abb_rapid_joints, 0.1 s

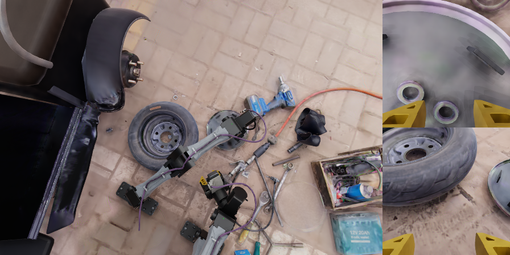R joints -2 60 30 -19 -51 -40, 252 -58 152, 45 75 -48, 85 -52 -2, 42. L joints -26 152 141 -63 -1 -10, 516 -67 33, 25 -10 -96, -26 -96 4, 32. Camera 197 -24 1295, 17 12 -98, 50 -86 -1
T_ROB_R: MoveAbsJ [-2.2,59.6,29.8,-18.9,-50.5,-40.2], vmax, fine, tool0;
T_ROB_R: g_MoveTo 42.1;
T_ROB_L: MoveAbsJ [-25.5,152.2,141.0,-63.1,-1.0,-10.3], vmax, fine, tool0;
T_ROB_L: g_MoveTo 32.1;

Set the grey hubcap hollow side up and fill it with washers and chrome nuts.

T_ROB_R: g_MoveTo 42.7;
T_ROB_L: MoveAbsJ [-26.2,151.7,141.5,-63.3,-1.7,-10.4], vmax, fine, tool0;
T_ROB_L: g_MoveTo 32.8;
